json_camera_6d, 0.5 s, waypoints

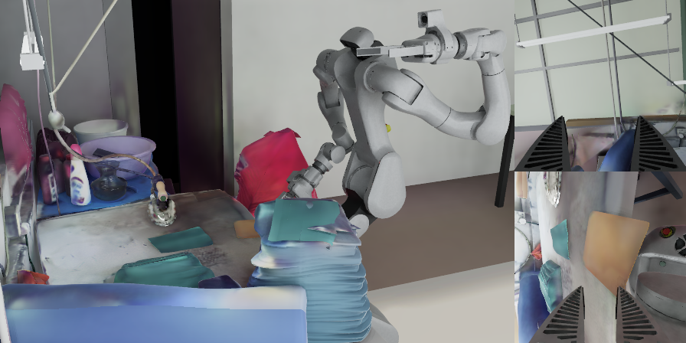R 70 177 2137, -64 75 -16, 59 62 52, 56. L 293 -296 1426, -90 16 -40, -43 -20 88, 119. Camera 956, 0 -94 -34
{"right": {"position": [0.070, 0.177, 2.137], "rotation": [-0.488, -0.243, 0.838, 0.588, 0.618, 0.522], "gripper": 0.056}, "left": {"position": [0.293, -0.296, 1.426], "rotation": [-0.059, -0.967, -0.249, -0.429, -0.201, 0.881], "gripper": 0.119}}

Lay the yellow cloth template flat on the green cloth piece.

{"right": {"position": [0.096, 0.157, 2.199], "rotation": [-0.340, -0.322, 0.884, 0.630, 0.619, 0.468], "gripper": 0.056}, "left": {"position": [0.293, -0.295, 1.426], "rotation": [-0.059, -0.967, -0.249, -0.429, -0.201, 0.881], "gripper": 0.119}}
